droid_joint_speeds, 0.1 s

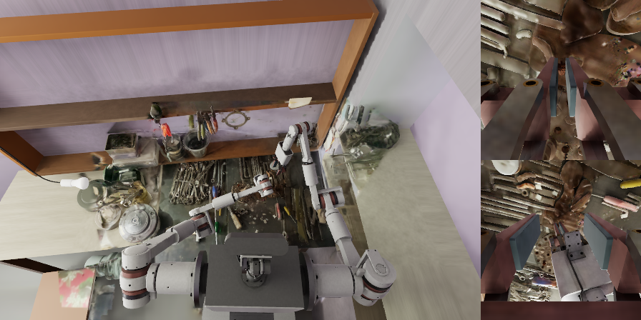R joints 164 -95 -103 -59 24 130 93, 568 -137 220, -2 12 -99, -93 -37 -3, 43. L joints -127 -110 157 -70 -10 96 -5, 550 -50 35, 31 1 -95, -86 -43 -29, 7. Camera -122 29 1351, 55 2 -83, 2 -100 -1

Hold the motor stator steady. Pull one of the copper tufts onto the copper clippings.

[0.00, 0.00, 0.00, 0.00, 0.00, 0.00, 0.00, 0.44, 0.01, 0.02, 0.02, 0.00, 0.03, -0.03, -0.01, 0.76]
